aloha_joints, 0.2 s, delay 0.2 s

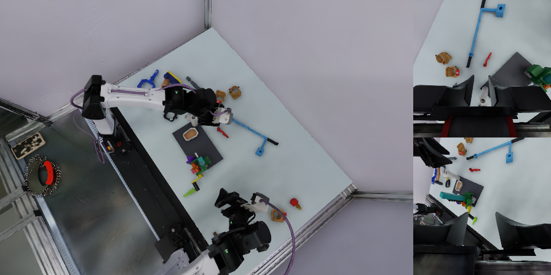R joints -9 66 53 -38 -43 -6, 278 -233 196, 56 60 -57, 40 -80 -45, 71. L joints -31 108 89 -30 5 21, 417 50 157, 52 -43 -74, -76 -63 -17, 36. Camera 217 -169 955, 15 21 -97, 81 -59 0
[-0.548, 1.885, 1.557, -0.517, 0.094, 0.367, 0.43, -0.165, 1.149, 0.927, -0.658, -0.758, -0.105, 0.83]

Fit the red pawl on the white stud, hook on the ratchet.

[-0.568, 2.061, 1.605, -0.583, -0.030, -0.017, 0.43, -0.186, 1.144, 0.910, -0.639, -0.740, -0.074, 0.84]
